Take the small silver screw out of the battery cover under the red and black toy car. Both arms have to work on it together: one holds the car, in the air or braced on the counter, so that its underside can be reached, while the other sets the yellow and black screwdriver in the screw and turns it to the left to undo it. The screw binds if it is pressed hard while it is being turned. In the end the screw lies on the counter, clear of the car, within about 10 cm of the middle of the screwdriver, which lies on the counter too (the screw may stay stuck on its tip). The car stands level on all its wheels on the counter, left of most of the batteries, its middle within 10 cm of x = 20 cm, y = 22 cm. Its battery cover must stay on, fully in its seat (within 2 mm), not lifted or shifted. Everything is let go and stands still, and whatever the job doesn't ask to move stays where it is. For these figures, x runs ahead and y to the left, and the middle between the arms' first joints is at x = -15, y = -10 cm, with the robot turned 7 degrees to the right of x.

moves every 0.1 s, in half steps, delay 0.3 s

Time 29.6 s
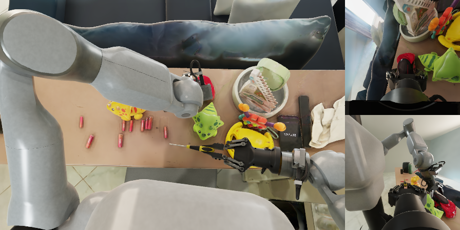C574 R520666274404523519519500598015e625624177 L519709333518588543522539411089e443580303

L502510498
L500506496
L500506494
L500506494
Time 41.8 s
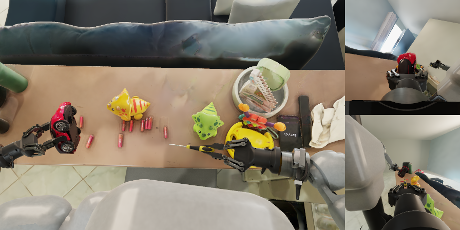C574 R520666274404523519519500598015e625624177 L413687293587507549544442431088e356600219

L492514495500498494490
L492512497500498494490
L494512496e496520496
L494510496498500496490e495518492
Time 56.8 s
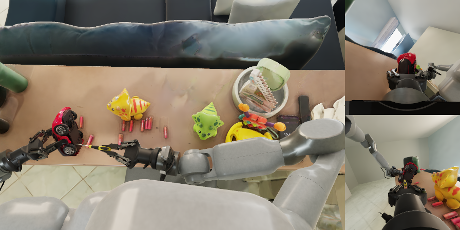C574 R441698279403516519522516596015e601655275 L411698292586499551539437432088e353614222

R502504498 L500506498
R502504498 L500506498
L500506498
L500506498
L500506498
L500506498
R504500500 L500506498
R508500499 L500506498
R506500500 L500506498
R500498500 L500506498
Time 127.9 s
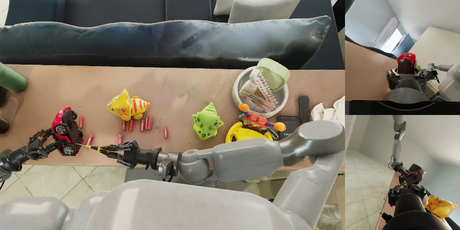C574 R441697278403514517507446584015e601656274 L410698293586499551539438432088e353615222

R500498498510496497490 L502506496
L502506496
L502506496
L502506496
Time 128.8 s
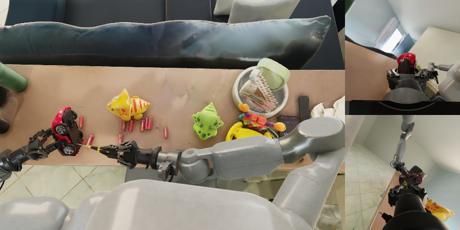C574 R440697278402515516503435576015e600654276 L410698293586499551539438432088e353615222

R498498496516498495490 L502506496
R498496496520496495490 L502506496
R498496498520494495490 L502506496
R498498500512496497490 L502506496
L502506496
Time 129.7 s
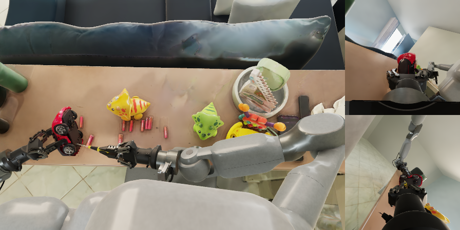C574 R440696277403517515498426567015e600651278 L410698293586499551539438432088e353615222

L502506496
L502506496
R500498498508498497490 L502506496
R498498496516496497490 L502506496
R498498496520496495490 L502506496
R498498498520496495490 L502506496
R500498498512496497490 L502506496
L502506496
L502506496
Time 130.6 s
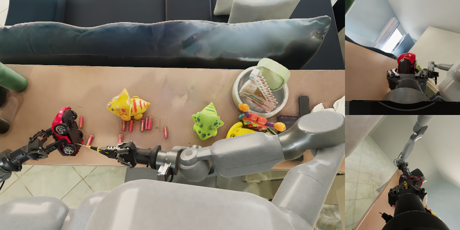C574 R440696277403518515494418557015e599650279 L410698293586499551539438432088e353615222

L502506496
L502506496
L502506496
L502506496
L502506496
R498498498508498497490 L502506496
R498496496516496495490 L502506496
R498496496520496495490 L502506498
R498498496520496495490 L502506498
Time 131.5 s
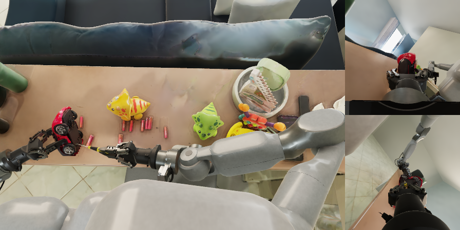C574 R440696277403518514492417555015e599649280 L410698292586499551539438432088e353615222

R500498496510498497490 L502506496
L502506496
L502506496
L502506498
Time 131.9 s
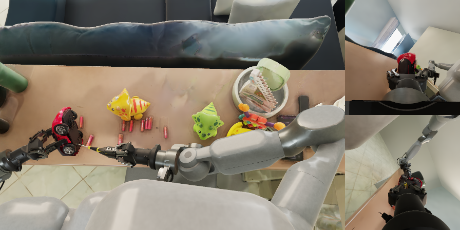C574 R440696276403520514488411543014e598647281 L410698292586499551539438432088e353615222

L502506498
L502506496
L502506496
L502506498
L502506498
R502500500 L502506496
R506498500 L502506496
R506498500 L502506498
R504500502 L500506498
R502498498 L500506496
R502496494 L502506496
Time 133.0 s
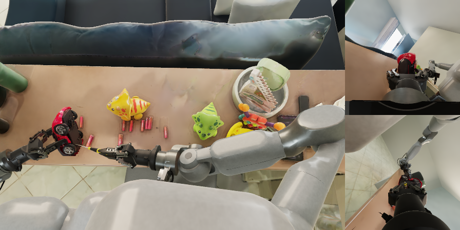C574 R440695276403520514488411544014e598646281 L410698292586499551539438432088e353615222

R501496492 L502506498
L500506498
R496500500 L500506496
R492502505 L502506496
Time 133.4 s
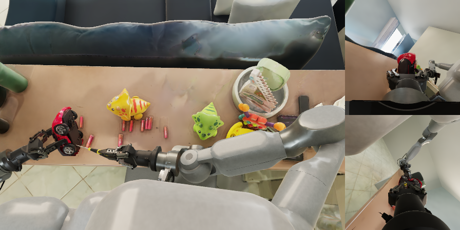C574 R441695274403520514488411544014e598646281 L410698292586499551539438432088e353615222

R492502503 L502506498
R496502504 L500506498
R498502504 L500506496
R498502504 L502506496
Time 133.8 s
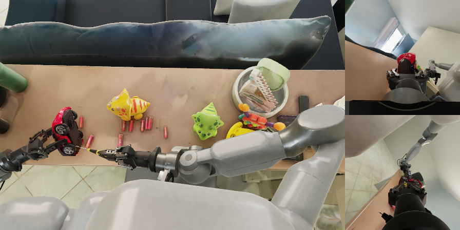C574 R440695274403520514488411543014e598646281 L410698292586499551539438432088e353615222

R498502504 L502506498
L500506498
L500506496
L500506496
L500506498
L502506498
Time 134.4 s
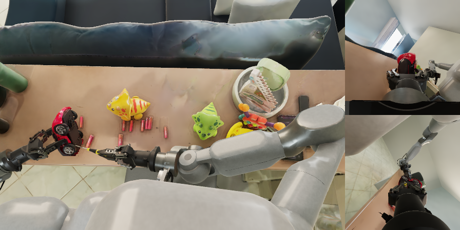C574 R440695275403520514488411544014e597646282 L410698292586499551539438432088e353615222

R496502500 L502506496
L500506496
L500506498
L500506498
R490504505 L500506496
R486506507 L502506496
R492504506 L502506496
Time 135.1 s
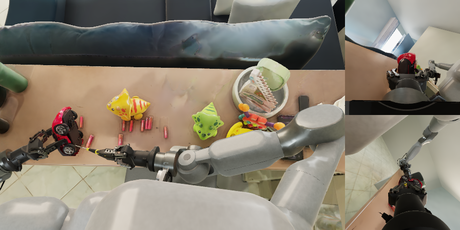C574 R439695275403520514488411544014e597647282 L410698292586499551539438432088e353615222

R503504508 L506506494
R507504510 L505506492
R507504512 L505504492
R507506514 L506504494
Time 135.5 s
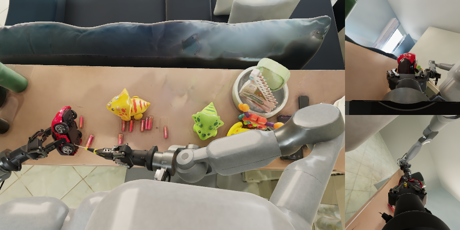C574 R438696275403520514488411544014e596647282 L410698293586499552540438433088e353614222

R507506514 L506506494
R507506514 L504506494
R507508516 L504504494
R505508516 L504504494
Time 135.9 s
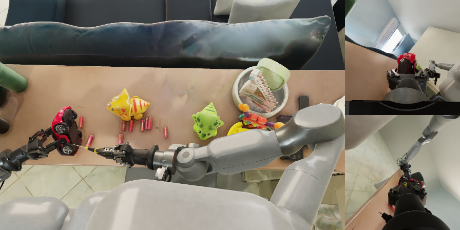C574 R438696276403519513488411544014e596647282 L410698293586499551540438433088e353614222

R505508516 L504506494
R507508516 L504506494
R507508516 L504504494
R507506516 L504504494
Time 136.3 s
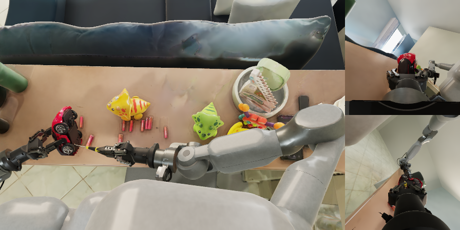C574 R439696277403519513488411544014e597647282 L410698293586499551540438433088e353614222

R507506514 L504506494
R507506512 L504506494
R505504508 L504504494
R502504506 L504504494
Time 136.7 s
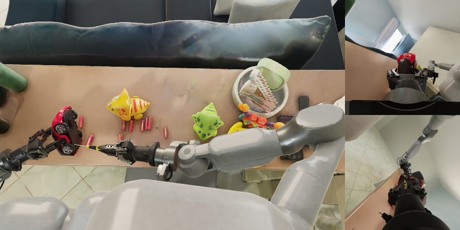C574 R439697279403519513488411544014e597647282 L410698293586499551540438433088e353614222

R502504506 L504506494
R500500500 L504506494
R500500500 L504504494
L504504494
L502506494
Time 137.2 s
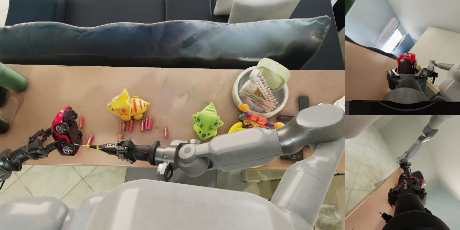C574 R440697279403520514488411544014e597646282 L410698293586499551540438433087e353615222

L502506494
L502504494
L502504494
L502504494
L502506494
L502506494
L502504494
L502504494
L502504494
R502500498 L502504494
R504498498 L502506494
R504498500 L502506494
R504496500 L502504494
R504496500 L502504496
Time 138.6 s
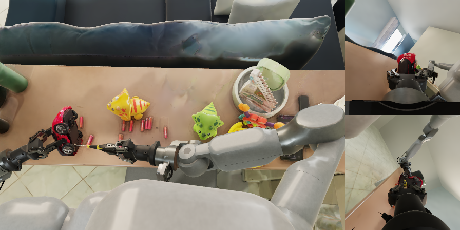C574 R440697279403520514488411544014e597646282 L410698293586499551540438432087e353615222

R506496500 L502506496
R510496499 L502506496
R510496497 L502504496
R510498499 L502504496
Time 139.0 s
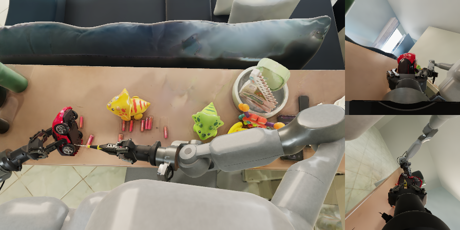C574 R440697279403520514488411544014e598646281 L410698293586499551539438432087e353615222

R510500501 L500504496
R510502503 L500504496
R510502503 L500504496
R506500504 L500504496
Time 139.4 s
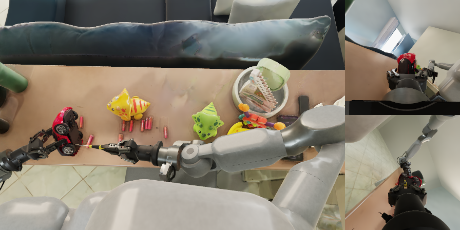C574 R442697279403520514488411544014e599645281 L411698293586499551539438432087e353615222

R504500504 L500504496
L500504496
L500504496
L500504496
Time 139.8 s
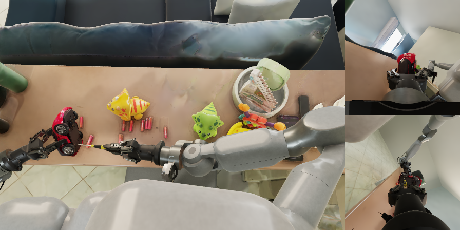C574 R443697280403520514488411544014e600644280 L411698293586499551539438432087e353615222

L500504496
L500504496
L500504496
L500504496
R500500500458506507490 L500504496
R500500500417514511490 L500504496
R500500502403518512490 L500504496
R498498500405516512490 L500504496
R498498500405516512490 L500504496
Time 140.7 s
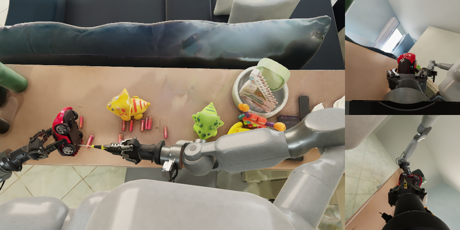C574 R444697280403520513492422561014e601645278 L411698293586499551539438432087e353615222

R500498502403518512490 L500504496
R500496500403518514490 L500504496
R500496500403518514490 L500504496
R500498500403516512490 L500504496
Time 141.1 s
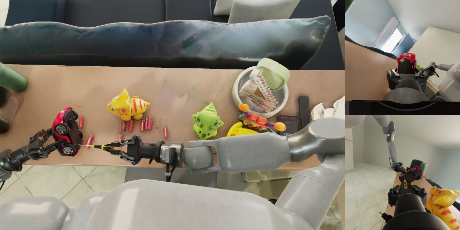C574 R443697280403520510506481598014e604651274 L411698293586499551539438432087e353615222

R500498500405516512490 L500504496
R498498502405518512490 L500504496
R498500498403518514490 L500504496
R500500494445510512490 L500504496
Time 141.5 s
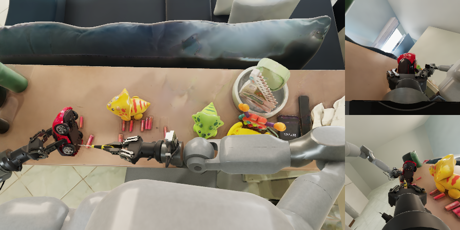C574 R444697280402518509518558579014e606656269 L411698293586499551539438432087e353615222

R501504492486506505490 L500504496
R501506492 L500504496
R499506486500502504490 L500504496
R499504486500504504490 L500504496
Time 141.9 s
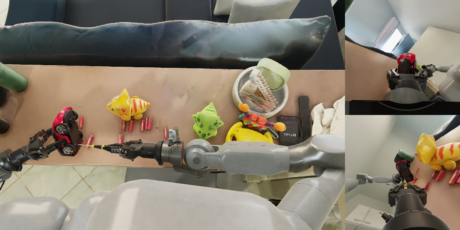C574 R444697280402516510518586548014e607661265 L411698293586499551539438432087e353615222

R501508486 L500504496
R501504488 L500504496
R500500494 L500504496
R498496494 L500504496
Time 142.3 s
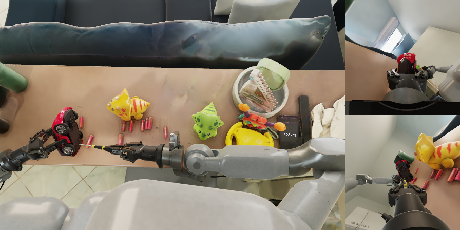C574 R444698279402514513519586548014e607662263 L411698293586499551539438432087e353615222

R498496494 L500504496
R498496494 L500504496
R498498494 L500504496
R498498496 L500504496
L500504496
L500504496
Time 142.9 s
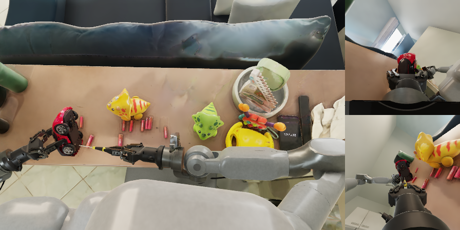C574 R444699278402514513519586548014e607663263 L411698293586499551539438432087e353615222

L500504496
L500504496
L500504498
R498500502 L500504498
R494500506 L500504496
R493500508 L500504496
R493502510 L500504496
R494502506 L500504496
R494504504 L500504496
R496502504 L500504496
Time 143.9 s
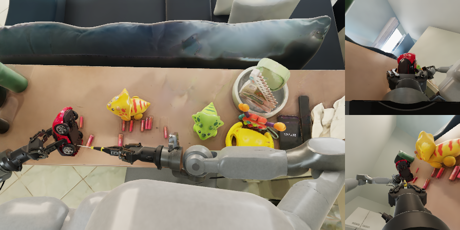C574 R442698279402513513518586547014e606663264 L411698293586499551539438432087e353615222

R498502504 L500504496
R500502504 L500504498
R500504504 L500504498
R500504504 L500504496
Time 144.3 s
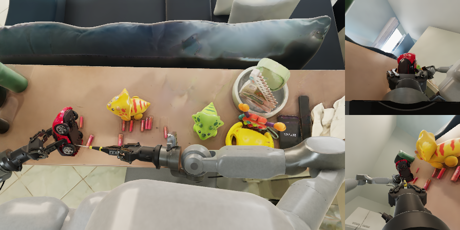C574 R442698279402513513518586547014e606664265 L411698293586499551539438432087e353615222

R500502504 L500504496
L500504496
L500504496
L500504496
L500504498
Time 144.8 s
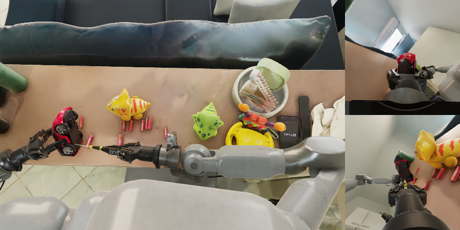C574 R442699279402514513518586547014e605664265 L411698293586499551539438432087e353615222

R498500500 L500504498
R496500498 L500504496
R496500498 L500504496
L500504496
L500504496
L500504498
L500504498
L500504496
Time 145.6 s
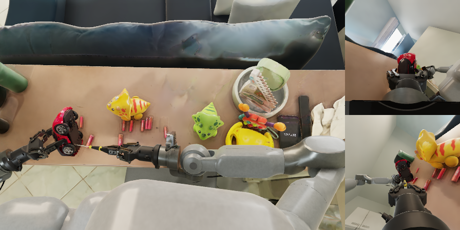C574 R441699279402514513518586547014e605664265 L411698293586499551539438432087e353615222

L500504496
L500504496
L500504498
L500504498
R500500500508500499490 L500504496
R500502500518498499490 L500504496
R500502496520498497490 L500504496
R500502498520498497490 L500504498
R500500496510498497490 L500504498
L500504496
L500504496
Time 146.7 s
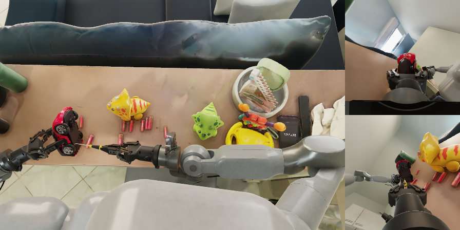C574 R441699280402513514519580557014e605664265 L411698293586499551539438432087e353615222

R500498496 L500504496
R500498496 L500504498
L500504498
L500504496
L500504496
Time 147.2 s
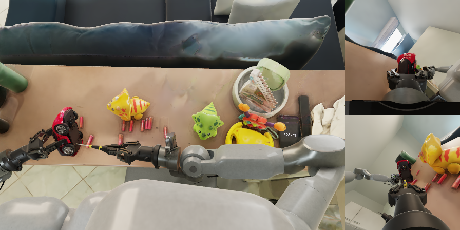C574 R441699279402514514519578560014e605664266 L411698293586499551539438432087e353615222

L500504498
L500504498
R500500500510498499490 L500504496
R500498500518496497490 L500504496
R498498502520498497490 L500504498
R498498502520498497490 L500504498
R500498498512498499490 L500504496
R500498500 L500504496
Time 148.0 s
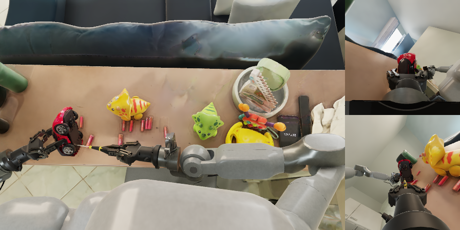C574 R441699279402514513520573566014e605663267 L411698293586499551539438432087e353615222

L500504498
L500504498
L500504496
L500504496
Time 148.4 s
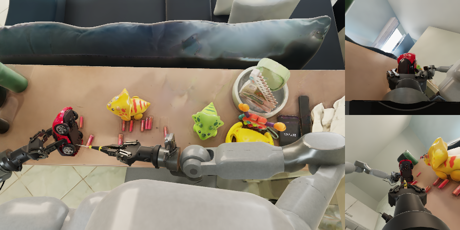C574 R441699279402514513520568571014e604662267 L411698293586499551539438432087e353615222

L500504498
L500504498
L500504496
L500504496
R500500500508500499490 L500504498
R500502500516498497490 L500504498
R500504500518498495490 L500504496
R500502500520498495490 L500504496
R500502498512498497490 L500504498
L500504498
L500504496
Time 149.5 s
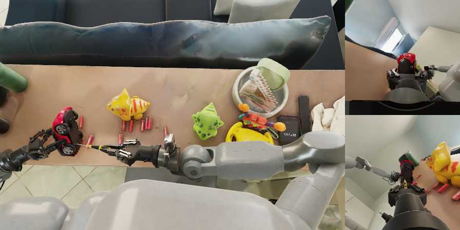C574 R441698279402514514520559578014e604662268 L411698293586499551539438432087e353615222

L500504496
L500504498
L500504498
L500504496
L500504496
R498500498508500497490 L500504498
R498498500516498497490 L500504498
R498496498518498497490 L500504496
R500496500520498497490 L500504496
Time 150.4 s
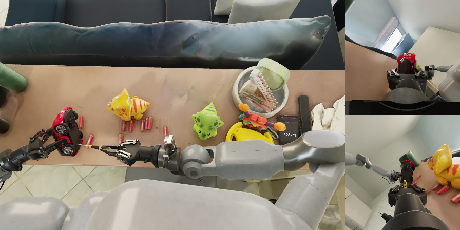C574 R441699279402515514520554582014e604661269 L411698293586499551539438432087e353615222

R500496500512498499490 L500504498
R498496500 L500504498
R498496502 L500504496
R500496502 L500504496
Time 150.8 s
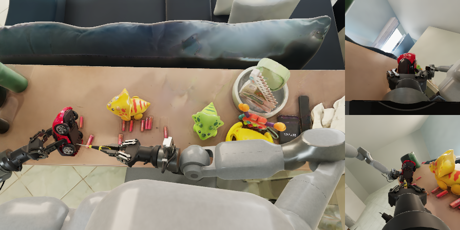C574 R441699279402515514520544588014e603660270 L411698293586499551539438432087e353615222

R500496502 L500504498
R500496502 L500504498
R500496502 L500504496
R500496502 L500504496
R500496502 L500504498
R500496502 L500504498
L500504496
R498500500508500499490 L500504496
R498502498516498497490 L500504498
R498504496518498497490 L500504498
R500504496518498495490 L500504496
R500504494510498497490 L500504496
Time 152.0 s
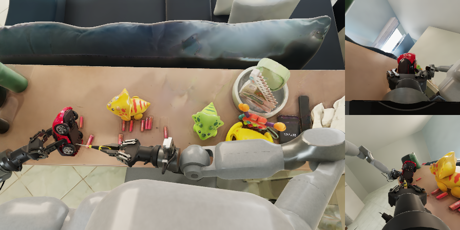C574 R441698279402515515519540590015e603660270 L411698293586499551539438432087e353615222

R500504494 L500504498
R500506496 L500504498
R500506496 L500504496
R500506496 L500504496
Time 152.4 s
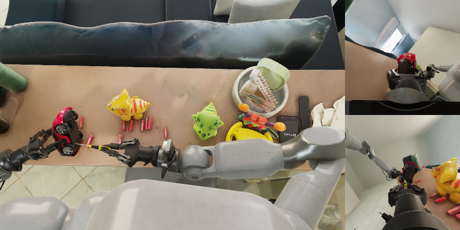C574 R441698279402514515519531593015e603659271 L411698293586499551539438432087e353615222

R500506496 L500504498
R500504496 L500504498
R500504496 L500504496
R498502498508498497490 L500504496
R498500500516498495490 L500504498
R498500500520498495490 L500504498
R500498500520498497490 L500504498
R500498498512498497490 L500504496
L500504496
